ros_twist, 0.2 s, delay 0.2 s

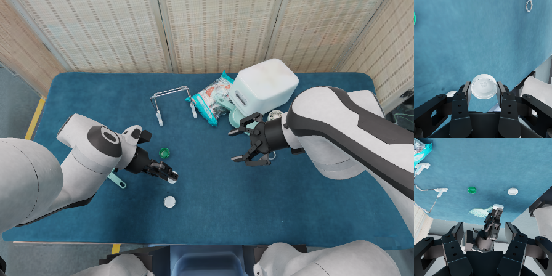R 334 -115 251, 6 75 -66, -99 -2 -11, 61. L 295 91 116, -26 -63 -73, -20 -71 68, 36. Camera 118 -34 864, 37 -1 -93, -7 -100 -2

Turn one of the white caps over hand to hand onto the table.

right_twist: {linear: {x: 0.003, y: 0.116, z: -0.068}, angular: {x: 0.67, y: -0.05, z: 0.06}}
right_gripper: {position: 0.061}
left_twist: {linear: {x: 0.037, y: -0.018, z: 0.056}, angular: {x: -0.70, y: 0.02, z: 0.01}}
left_gripper: {position: 0.000}
